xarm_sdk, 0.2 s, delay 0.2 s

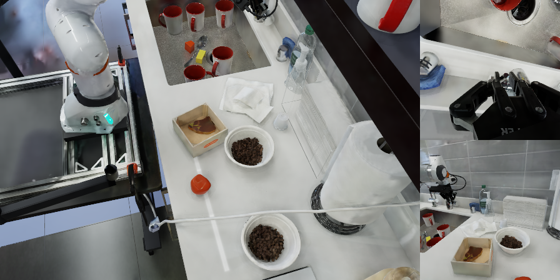R 620 289 89, 25 12 -96, -29 96 5, 24. Camera 181 -791 942, 12 53 -84, 97 -22 0
arm.set_servo_cartesian([620.3, 288.7, 89.3, 177.3, 15.8, -164.1])
arm.set_gripper_position(236)

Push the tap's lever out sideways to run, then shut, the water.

arm.set_servo_cartesian([609.4, 287.4, 91.6, 177.7, 15.0, -164.4])
arm.set_gripper_position(231)
